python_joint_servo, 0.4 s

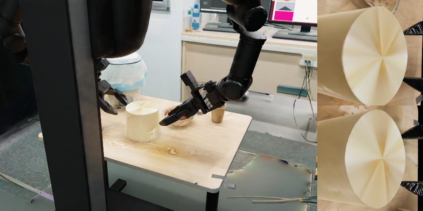R joints -63 -36 147 -69 -48 -44 7, 247 -85 90, -2 82 -58, 100 2 0, 86. L joints 10 32 -20 -80 -9 -17 -58, 244 108 90, 2 -81 -59, -100 -2 0, 87. Camera -789 -568 680, 82 40 -42, 44 -90 0
right.servo_j([-1.096, -0.621, 2.567, -1.206, -0.838, -0.759, 0.120])
right.gripper.move(0.086)
left.servo_j([0.168, 0.561, -0.355, -1.389, -0.150, -0.304, -1.010])
left.gripper.move(0.087)

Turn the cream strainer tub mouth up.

right.servo_j([-1.054, -0.560, 2.544, -1.163, -0.864, -0.735, 0.119])
left.servo_j([0.141, 0.514, -0.389, -1.347, -0.189, -0.302, -0.981])
left.gripper.move(0.085)
